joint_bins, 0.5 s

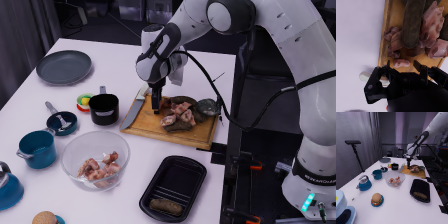R joints -30 45 -4 -104 5 148 -44, 518 -361 31, -3 0 -100, -12 99 0, 82. Camera 260 712 970, 15 -74 -66, -98 -20 0

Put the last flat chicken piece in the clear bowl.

126 128 130 129 126 126 130 111
